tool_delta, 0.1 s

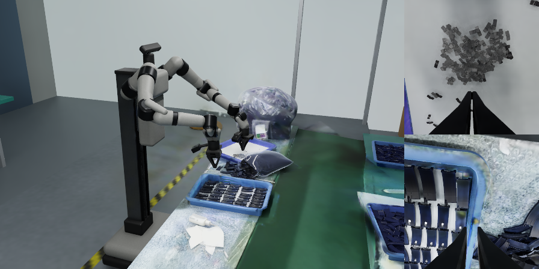R 63 740 1586, 7 100 -2, 18 1 98, 11. L 239 792 1928, -2 100 0, -82 -1 58, 2. Camera 836, 0 34 94, 100 0 0

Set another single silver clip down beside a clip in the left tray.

R495542496500501494501 L517521494500498532499
